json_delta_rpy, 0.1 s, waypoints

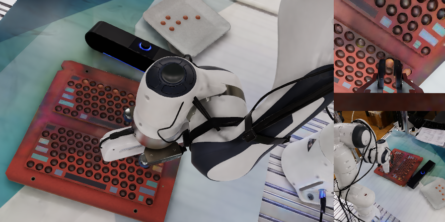R 399 143 35, 0 0 -100, -79 -62 0, 14. Camera 385 415 733, 1 -50 -87, -93 -31 18

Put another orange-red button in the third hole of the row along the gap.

{"arm": {"position": {"x": -0.9, "y": -1.4, "z": 2.6}, "rotation": {"roll": -0.1, "pitch": 0.1, "yaw": -0.1}, "grip": 0.12}}
